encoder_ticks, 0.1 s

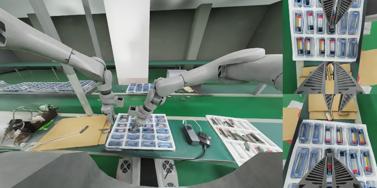R joints 13 -30 -114 -117 80 -44 -1, 151 100 53, 11 42 -90, 99 -2 11, 12. L joints -52 43 150 -123 -55 45 -41, 165 250 117, 0 6 -100, -100 1 0, 23. Base. Camera -236 24 577, 86 2 -50, 1 -100 -2
2195,1709,755,714,2963,1546,2039,12,1461,2542,3752,653,1422,2556,1585,23,0,0,2048

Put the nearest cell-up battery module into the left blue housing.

2193,1709,753,715,2961,1548,2039,0,1461,2542,3752,653,1422,2556,1585,24,0,0,2048
